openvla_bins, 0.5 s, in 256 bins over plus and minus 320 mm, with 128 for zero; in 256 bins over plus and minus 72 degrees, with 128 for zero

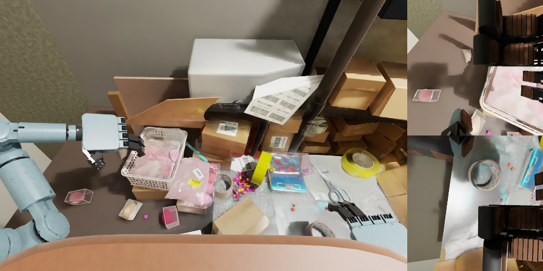R 403 294 542, 17 70 69, -40 69 -61, 117, tips -77 -52 121, -112 -183 109, -88 -197 103, -14 -81 61, 5 -92 52. L -287 65 633, -45 48 75, 69 -34 63, 103, tips -78 61 116, -100 176 111, -76 189 107, -12 82 61, 8 92 53. Base. Camera 757, -1 -66 -75

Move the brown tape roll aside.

127 133 142 128 124 125 205 128 128 128 128 128 128 128 128 128 128 128 128 128 128 128 128 128 128 128 128 128 180 128 128 128 128 128 128 128 128 128 128 128 128 128 128 128 128 128 128
